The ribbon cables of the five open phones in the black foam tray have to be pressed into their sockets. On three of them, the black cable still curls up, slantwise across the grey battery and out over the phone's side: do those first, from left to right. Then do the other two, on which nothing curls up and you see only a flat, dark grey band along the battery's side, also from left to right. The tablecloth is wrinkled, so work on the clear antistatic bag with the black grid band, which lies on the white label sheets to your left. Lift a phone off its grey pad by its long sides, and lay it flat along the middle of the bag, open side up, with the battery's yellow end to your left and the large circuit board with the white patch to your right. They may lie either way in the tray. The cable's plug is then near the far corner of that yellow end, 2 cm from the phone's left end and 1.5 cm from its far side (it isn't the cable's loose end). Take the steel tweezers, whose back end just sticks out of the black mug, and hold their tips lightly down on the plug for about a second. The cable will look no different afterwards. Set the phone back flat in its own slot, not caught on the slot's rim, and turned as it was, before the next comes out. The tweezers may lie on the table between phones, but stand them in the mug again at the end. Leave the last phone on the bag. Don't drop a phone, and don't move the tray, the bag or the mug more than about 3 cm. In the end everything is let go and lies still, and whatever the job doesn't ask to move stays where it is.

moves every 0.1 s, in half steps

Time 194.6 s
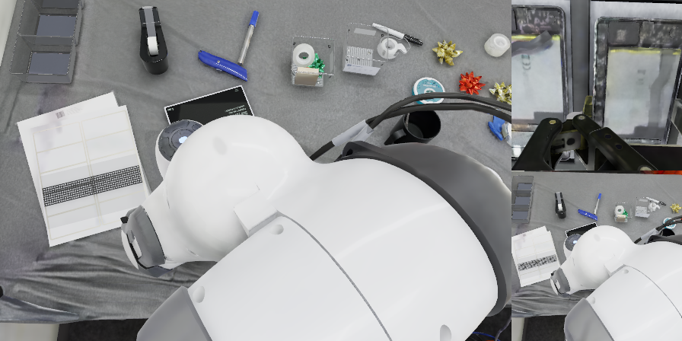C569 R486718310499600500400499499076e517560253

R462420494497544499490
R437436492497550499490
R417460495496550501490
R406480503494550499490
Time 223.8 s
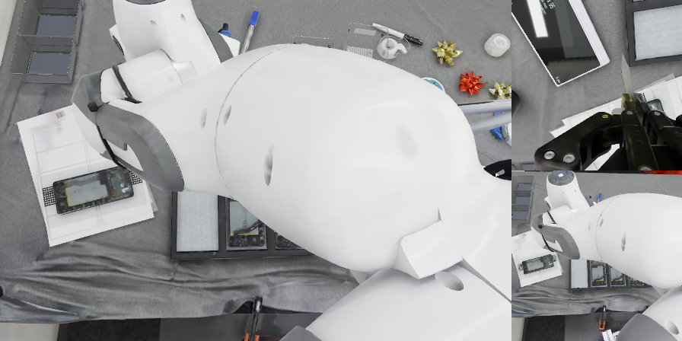C569 R478676338497600503487503401008e532551246

R590454488493496500492
R589454486491496501492
R590456488492496503492
R590458488492496503492
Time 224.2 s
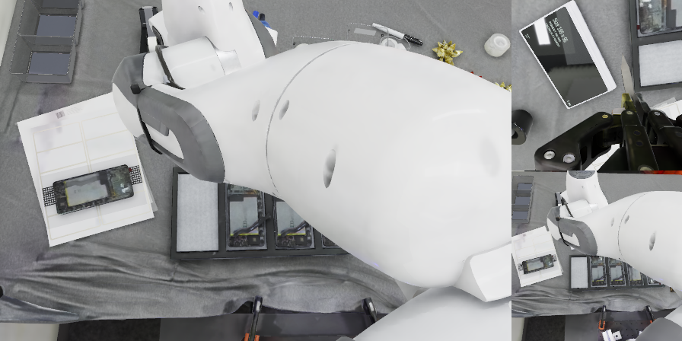C569 R492673340498600503487503401008e536549243

R588462487492496503492
R588464487492496503492
R586466488492494503492
R584468489492494503492
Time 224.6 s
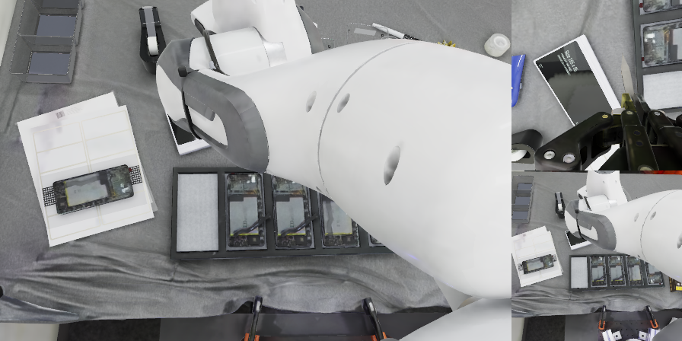C569 R508672343499600503487503401008e540548241

R584472489492496503492
R584474489492496503492
R583476491492496503492
R584476492492496503492
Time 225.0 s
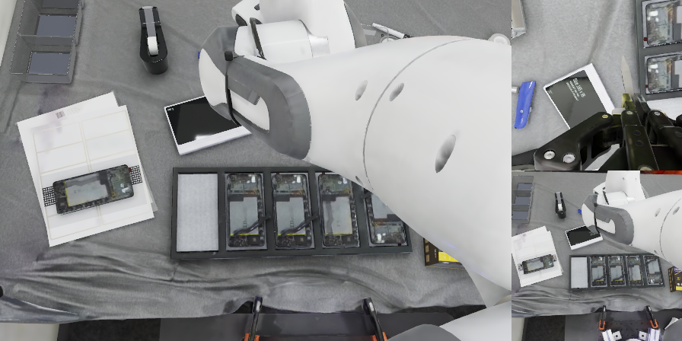C569 R522671345500600503487503401008e543548241

R583478495492496503492
R583478495492494503492
R582478496492494503492
R583478498492494503492
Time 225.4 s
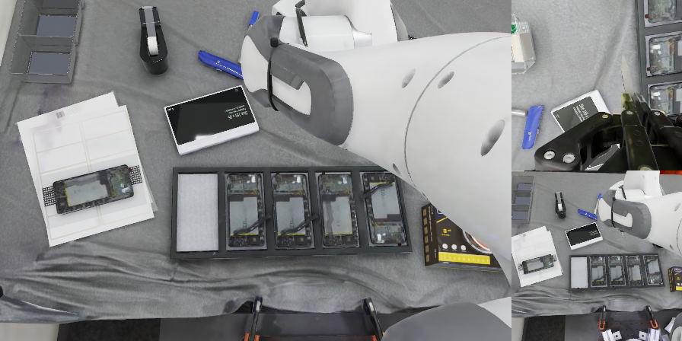C569 R537672346501600502487502401008e545548241

R580478502492496503492
R581480506494496502492
R582480511494496502492
R581482513494494502492
